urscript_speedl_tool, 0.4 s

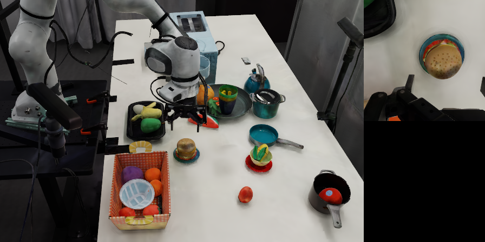R 12 834 952, 0 100 0, 99 0 -10, 88. Camera 962, 0 64 77, 100 0 0

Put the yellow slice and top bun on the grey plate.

speedl(in_tool([-0.003, 0.012, 0.103, 0.00, 0.00, 0.00]), a=5)
rq_move(0)
